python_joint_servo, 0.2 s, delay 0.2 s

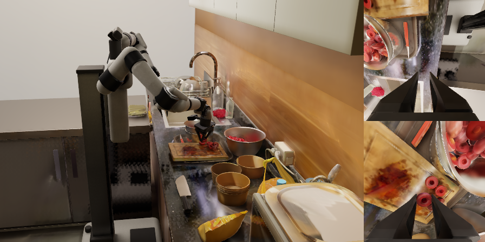R joints -46 35 -66 -98 -24 12 -68, 419 -25 83, -6 18 -98, 78 62 7, 32. L joints -73 72 -104 -143 11 58 -23, 232 173 159, 13 1 -99, -99 -1 -13, 24. Camera 61 -1807 846, 13 93 -34, 99 -14 0
right.servo_j([-0.807, 0.611, -1.155, -1.717, -0.414, 0.202, -1.179])
right.gripper.move(0.032)
left.servo_j([-1.281, 1.265, -1.816, -2.504, 0.198, 1.018, -0.408])
left.gripper.move(0.024)

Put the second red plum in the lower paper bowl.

right.servo_j([-0.815, 0.615, -1.156, -1.726, -0.409, 0.220, -1.189])
right.gripper.move(0.031)
